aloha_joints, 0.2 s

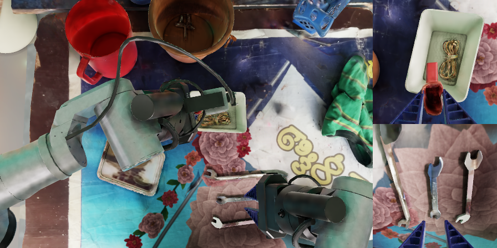R joints -23 -76 43 -139 -64 64 66, 198 -176 66, 1 24 -97, -100 4 0, 25. L joints -66 30 -57 -90 62 66 105, 407 -72 97, 17 -46 -87, -98 -14 -11, 25. Camera 302 -20 848, 10 -4 -99, -8 -100 4
[-1.152, 0.526, -0.994, -1.568, 1.083, 1.156, 1.830, 0.24, -0.396, -1.329, 0.756, -2.426, -1.111, 1.124, 1.144, 0.24]

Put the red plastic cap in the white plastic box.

[-1.243, 0.398, -0.988, -1.381, 1.158, 1.174, 2.025, 0.00, -0.396, -1.329, 0.756, -2.426, -1.111, 1.123, 1.144, 0.24]
